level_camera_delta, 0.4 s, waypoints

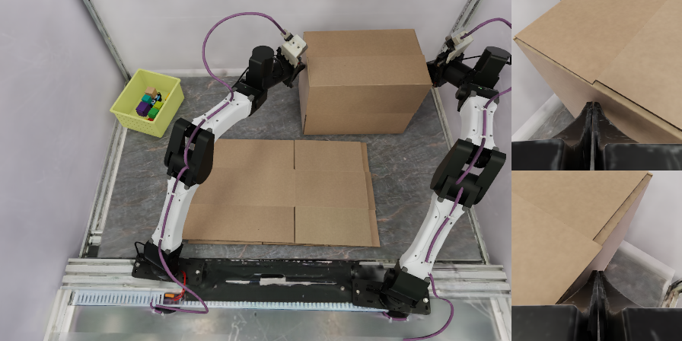R 469 765 751, -50 19 84, 84 -12 53, 0. L 109 761 763, 76 13 64, 62 15 -77, 0. Camera 977, -4 88 47, 100 4 0

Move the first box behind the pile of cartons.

R516487495499500500500 L483486498503501502500
